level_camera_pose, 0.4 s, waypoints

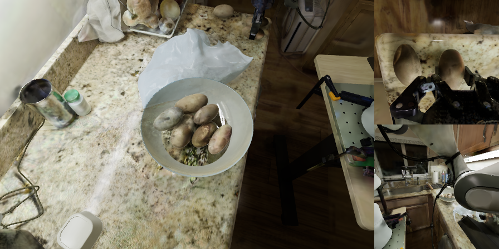R 250 553 689, 1 100 1, -30 1 -96, 49. Camera 585, -1 89 46, 100 1 0
R563638422501600501470501404049

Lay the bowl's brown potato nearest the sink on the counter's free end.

R562640422501600500471501404010
